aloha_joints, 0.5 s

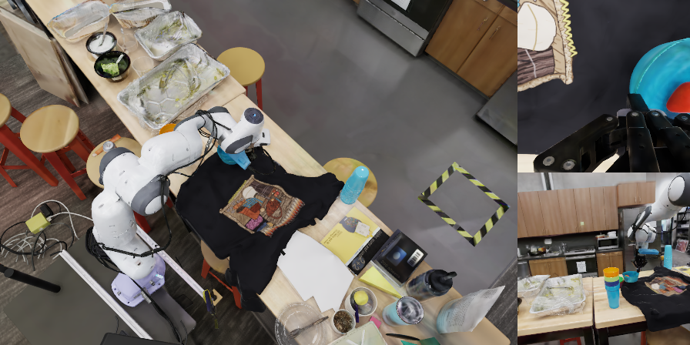R joints -4 11 -1 -116 12 125 -11, 576 -17 128, -3 18 -98, 3 98 18, 1. Camera 19 -553 1449, 36 29 -89, 64 -77 1
[-0.067, 0.184, -0.025, -2.026, 0.206, 2.178, -0.194, 0.02]

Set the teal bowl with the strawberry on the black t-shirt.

[-0.082, 0.160, -0.031, -2.167, 0.246, 2.314, -0.254, 0.00]
